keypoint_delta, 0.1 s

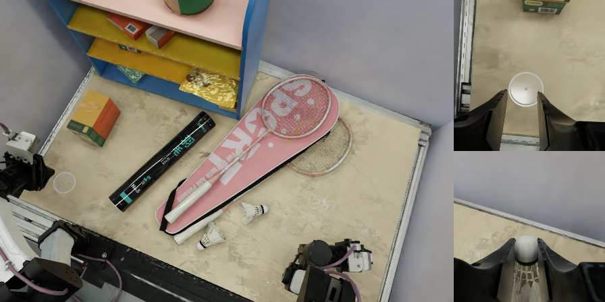R 385 963 -4, 100 4 -3, -3 -2 -100, 22. L -503 912 233, 21 71 67, 96 -1 -29, 32. Camera 1047, 0 95 30, 100 0 0

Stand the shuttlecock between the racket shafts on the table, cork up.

R497506500500499477501501520 L500500500504500499496500502
